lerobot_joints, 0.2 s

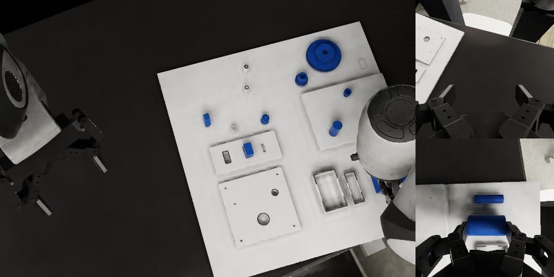R joints -16 -2 -2 -171 -51 164 87, 279 -329 50, -4 -21 -98, -98 18 0, 55. L joints -8 9 -3 -124 -12 106 115, 421 119 189, -46 -12 -88, -26 97 0, 85. Camera 168 33 1017, 28 -13 -95, -42 -91 0
{"right_j1.pos": -16.4, "right_j2.pos": -2.4, "right_j3.pos": -2.2, "right_j4.pos": -171.0, "right_j5.pos": -51.5, "right_j6.pos": 164.5, "right_j7.pos": 87.3, "right_grip.pos": 64, "left_j1.pos": -7.8, "left_j2.pos": 8.7, "left_j3.pos": -3.3, "left_j4.pos": -123.9, "left_j5.pos": -12.0, "left_j6.pos": 106.4, "left_j7.pos": 114.8, "left_grip.pos": 100}

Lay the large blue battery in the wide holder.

{"right_j1.pos": -9.6, "right_j2.pos": -12.9, "right_j3.pos": -1.5, "right_j4.pos": -172.7, "right_j5.pos": -32.7, "right_j6.pos": 156.8, "right_j7.pos": 74.5, "right_grip.pos": 17, "left_j1.pos": -7.8, "left_j2.pos": 8.7, "left_j3.pos": -3.3, "left_j4.pos": -123.9, "left_j5.pos": -12.0, "left_j6.pos": 106.4, "left_j7.pos": 114.8, "left_grip.pos": 100}
